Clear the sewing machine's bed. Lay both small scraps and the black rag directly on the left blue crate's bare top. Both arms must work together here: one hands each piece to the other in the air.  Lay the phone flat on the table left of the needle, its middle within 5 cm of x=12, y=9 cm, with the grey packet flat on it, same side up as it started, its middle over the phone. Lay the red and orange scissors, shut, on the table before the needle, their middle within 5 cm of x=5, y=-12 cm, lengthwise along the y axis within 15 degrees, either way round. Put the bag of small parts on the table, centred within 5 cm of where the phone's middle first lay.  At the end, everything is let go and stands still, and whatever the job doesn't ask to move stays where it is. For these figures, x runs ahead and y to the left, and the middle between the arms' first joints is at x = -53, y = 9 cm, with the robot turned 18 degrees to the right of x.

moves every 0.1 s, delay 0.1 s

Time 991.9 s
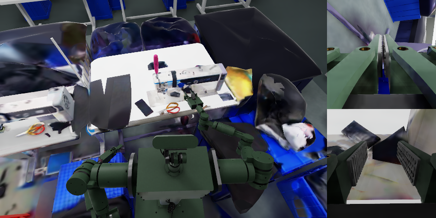C557 R547786481479537590597501523042e627755359 L409826377544550574534414538001e408771249

L449530482498499503500
L448528484499499503500e476502506
L448527485e478504510
L448526486499499502500
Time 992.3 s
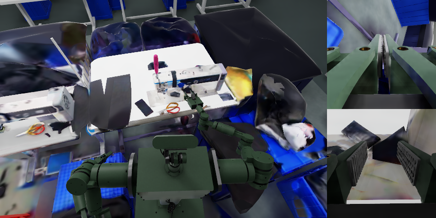C557 R547786481479537590597501523042e627756359 L387839368541553574536416541001e397770249

Re498504497 L447526486499499503500
Re497504497 L448526486
L448526486499499502500
L446527486499498502500
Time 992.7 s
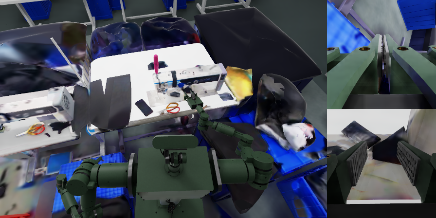C557 R547786481479537590597501523042e627756358 L364851361539556574538418542001e383771255

L454522488e474504526
L461518491500500502500e477503526
L471514494
L481509497
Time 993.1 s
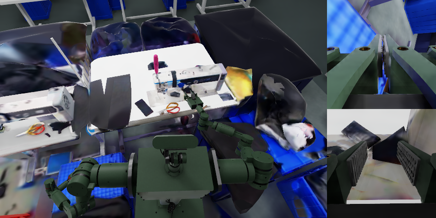C557 R547786481479537590597501523042e627756358 L345861355536557573540419543001e372772265

L490504499
L498500501
hold
hold
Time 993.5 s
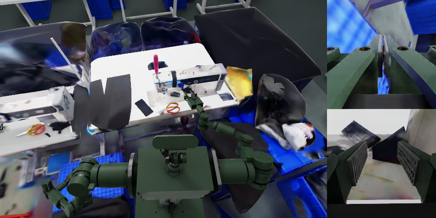C557 R547786481479537590597501523042e626756358 L341862354536557574540419543001e368772269

R499500504500500500495 L499505500
R499501509500500500495 L498510499
R498501513500499500495 L497516500
R497501516500499500495 L496521501
R498501518500500500495 L495522501
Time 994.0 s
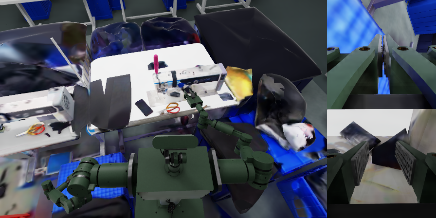C557 R546786486478537590597501524037e624755360 L341868354536557573540419543001e365772274

R498501517500500500495 L495522502
R497502515500499500495 L496516503e482495536
R498504514500499500495e488502501 L497510504e486493529
R499506508500500500495e489506498 L499506501500500500521e498499512
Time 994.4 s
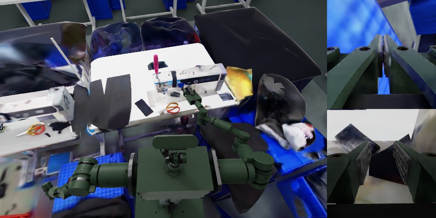C557 R545787493477537590597500525029e620753362 L339877354536558573540419544001e356770289

R499509502500500500495 L499501502500500500521
R500508500500500500495 L496498498500500500515e500500501
R500508500500500500495 L492494498e498498501
R500505495500500500495 L487490498
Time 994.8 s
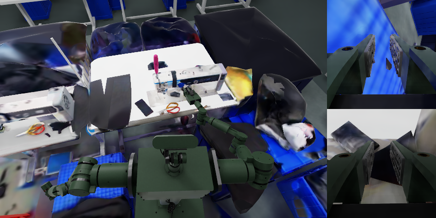C557 R545790494477537590597500525022e618755361 L338877354535558573540420544021e354768292

R501502489500500500495 L484487497
R501501483500500500495 L485481496
R501501479500500500495 L486476496
R502502478499500500495 L490476496
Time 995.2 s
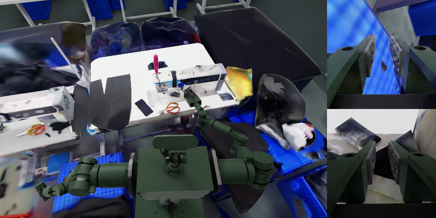C557 R545791489477536590597500525017e620758359 L332870352536557574540419543021e352766290

R501501487499500500495 L496484497e525512446
R501501487500500500495e504508491 L497478491e517502454
R501501481500500500495e506511487 L498481494
R501502478500500501495 L498489496
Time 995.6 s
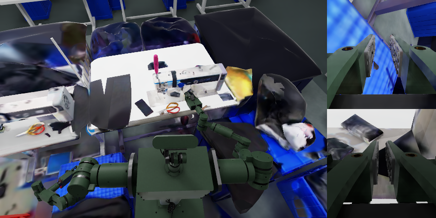C557 R545791482477537590597500525007e624761355 L329861351535558574540420544021e358768275

R501501482500500501495 L499495498
R502502486
R500497493
R500493498
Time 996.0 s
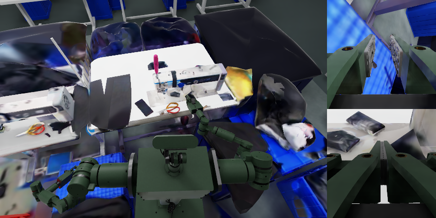C557 R546791475477537590597501525000e627763351 L329858351535558574540420544021e359767272

R501491499498502499540
R501490499496504499540
R499493499496503500540
R499498499496502499540
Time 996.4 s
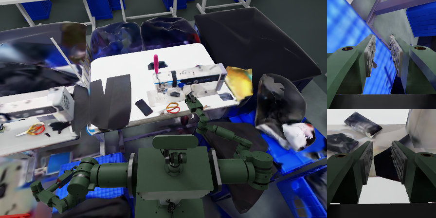C557 R547788474481541589598500521033e625762353 L329858351535558574540420544021e359767272

R499499499498501499540
R499498500500500500529
R500500500500500500514
hold
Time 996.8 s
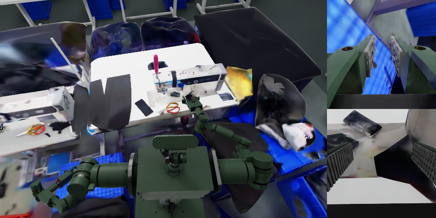C557 R547787474482543588598500520077e624761355 L329858351535558574540420544021e359767272

hold
hold
R500502502499502500500
R500503504498503500500
R499506505498504500500
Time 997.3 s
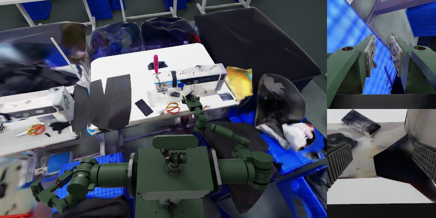C557 R547788474484544588598500518078e623761355 L329858351535558574540420544021e359767272

R500510506498504500500
R499510503
R500509501
R500508500
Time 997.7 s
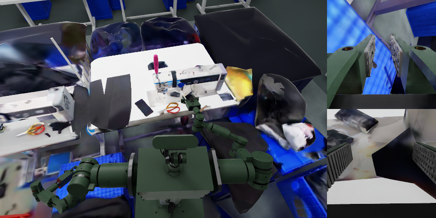C557 R547792476488546588599500514078e619760357 L329858351535558574540420544021e359767272

R500507500
R500504500500501500495
R500501499500501500495
R500500499500500500495
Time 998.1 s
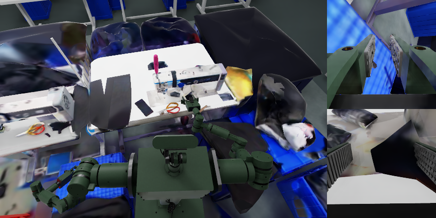C557 R547794476488546588599500513077e618761356 L329858351535558574540420544021e359767272

R500501500500500500493
R500501500500500500493
R500500500500500500493
R500500500500500500493
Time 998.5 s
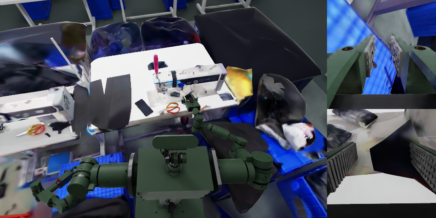C557 R547794476488546588599500513067e618761356 L329858351535558574540420544021e359767272

R500500500500500500493
R500500500500500500493
R500500500500500500493
R500500500500500500495
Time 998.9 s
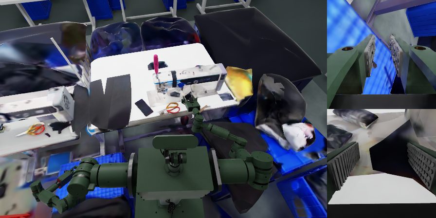C557 R546794476488546588599501513062e618761356 L329858351535558574540420544021e359767272

R500501500500500500495
R500500500500500500506
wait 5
R500497500
R500494500
R500493500
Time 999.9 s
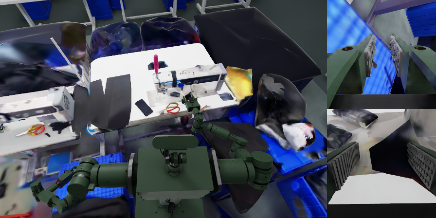C557 R546793476488546588599500513062e618761356 L329858351535558574540420544021e359767272

R500492501
R500495501
hold
hold
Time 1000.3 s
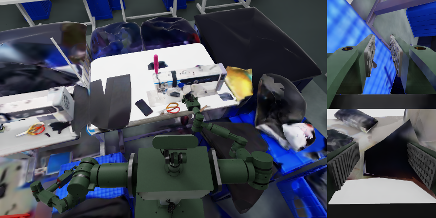C557 R547791476488546588599500513062e619760357 L329858351535558574540420544021e359768272

hold
R498495497500498500500 L508496502
R496491495501496500500 L517493505
R491485490502492501500 L526490506500501499500
R486480484503488501500 L532486507
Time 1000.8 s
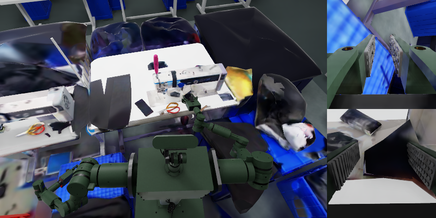C557 R545788474483545588598501518062e621760356 L334856353536558574540419544021e364769267

R475484481505485502500 L542482509499501499500
R465490479506483503500 L550479511
R462495478506483503500 L552478512499502499505
R460497478506484503500 L552478512499502499505e537505487
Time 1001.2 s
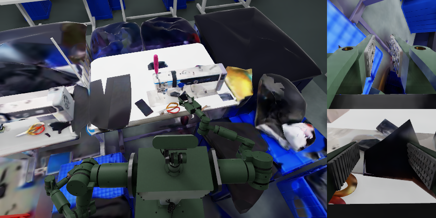C557 R532781465461537584591502542062e629761353 L353847358538558572539419544021e378770256

R460498478506484503500 L552478513500501499506e540506490
R458498477506483503500 L553476515
R460498479506484504500 L552477513499501499500
R459497480506485505500 L553476514
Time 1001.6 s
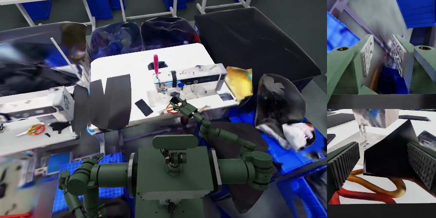C557 R513779455438526574577502564062e630764349 L376837365540558571539419544026e394772252

R460498483504490507500 L552477513500501499500
R459497484503492509500 L552477513500502498500e537505505
R458497485503493511500 L552476516500502498506e540506511
R459497487502495512500 L550474518501501499506
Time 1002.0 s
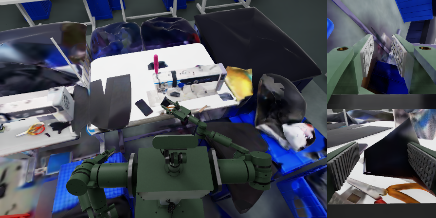C557 R495778447424513564565505576062e619771342 L399827371542558570539419544026e408773252

R461498487501497511500 L548472519502501498505
R463497488502497510500 L547471522503501496500
R474498492501497508500 L546468525505501496500
R485499496500498505500 L542468526506501495500e537501523
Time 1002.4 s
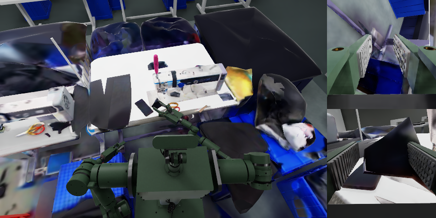C557 R480776442419498559559512580062e598779331 L420815380546554571537416540030e424774258

R493500498 L538466529507501494500e528502522
R498500499 L537463533509501494500
L535463533510502493500
L531463534510502493500
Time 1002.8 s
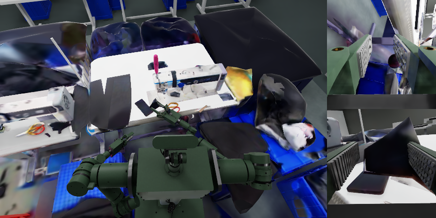C557 R477776441419496558557514581062e593779330 L436800394551541576529409529031e435775268

L530463535510502494500e497507514
L530463536511501494500e491509512
L530470535511502497500
L529474537511503501500
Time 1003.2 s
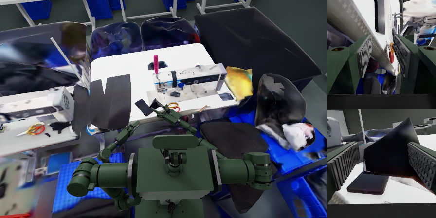C557 R477776441419496558557514581062e593779330 L449784410556523580521403513031e436778275

L527480538511503505500e492510526
L526484539511502508500e487511526
L524488535509502509500
L521490531508502509500
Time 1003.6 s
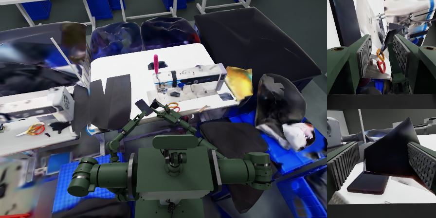C557 R477776441419496558557514581062e593779330 L461776426557516581530405497031e434781286

L514493522506502506500e488506519
L509496513504501504500e483507511
L504499506502501502500
hold
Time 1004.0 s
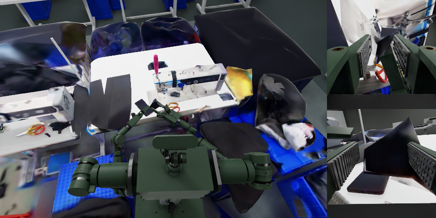C557 R477776441419496558557514581062e593779330 L466774435557514581538408489031e430783293

hold
hold
hold
L503500503
L506501507
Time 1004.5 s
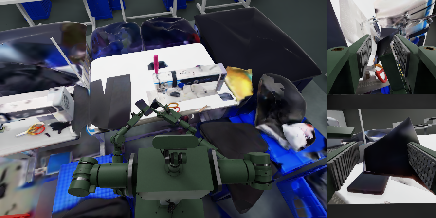C557 R477776441419496558557514581062e593779330 L466774435558514580538408489031e430783294

L510502512
L514502515
L512501514e496501511
L509501512e491503510
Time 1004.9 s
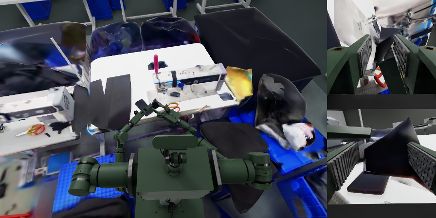C557 R477776441419496558557514581062e593779330 L471775441558514580537408489031e431783298

L507502510
L506501508
L503500504500500500469
L500500501500500500469
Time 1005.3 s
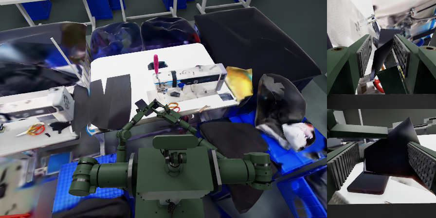C557 R477776441419496558557514581062e593779330 L474775445558514580538408489025e430783302

L500500500500500500480
L500500500500500500494
L500500500500500500494
L500500500500500500494
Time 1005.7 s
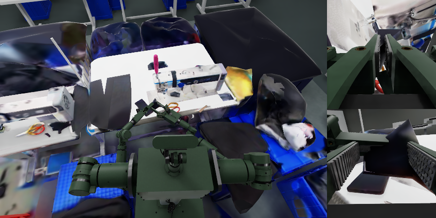C557 R477776441419496558557514581062e593779330 L474775445558514580538408489006e430783302

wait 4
R500500500500500500523
R500500500500500500523
R500500500500500500518
R500500500500500500506
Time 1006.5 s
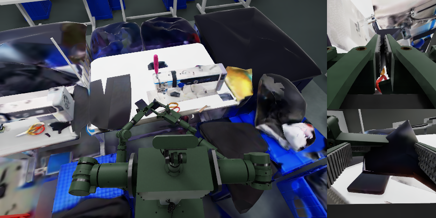C557 R477776441419496558557514581081e593779329 L474775445558514580538408489005e430783302

hold
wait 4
R505501496 L494499498
R510501492 L488498496
R519502487500501499500 L482500487499499499495
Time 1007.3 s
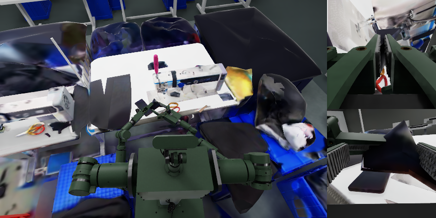C557 R478776440419496558557514581083e596780328 L472775444558514580538408489005e429783301

R525503482499502498500 L477501478497499498495
R523507485495507492500 L475505464495499496495
R520509489492513487500 L475509453493499494495e486501454
R512504492494510490500 L473516449492498494495e485497449
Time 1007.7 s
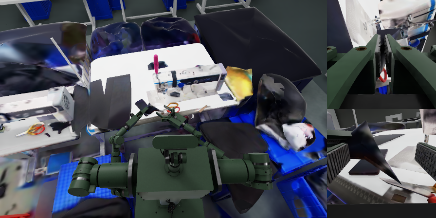C557 R488778434425506566566513574083e607782325 L462776432557515580533406494005e425784290

R505503496496506492500 L471517448492498495495
R503502499497505494500 L470524452491498497495
R502501499498505495500 L469530457490497499495
R509503500496507493500 L469536462490497501495
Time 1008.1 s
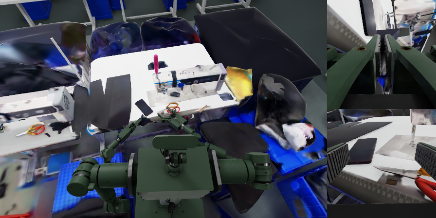C557 R491780433434519573575509566083e611780330 L450784410556522580526404507005e418781269

R515504501494510491500 L468541465490497503495
R532503505495511491500 L468542467490497504495
R545502507495511492500 L468541468491497504495
R554502510496510494500e514501495 L467540467492497504495
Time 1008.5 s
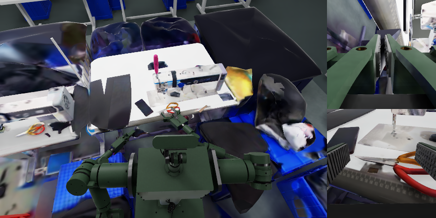C557 R503782435450533580585502553083e611778332 L436801395551535579529407523005e412775254

R555500511499507498500e524502490 L467540467492497504495e487483476
R558501511499505499500 L466539466493498504495e486482477
R558501511499505500500 L465536466494498503495
R559500512500505500500 L464536465495498503495
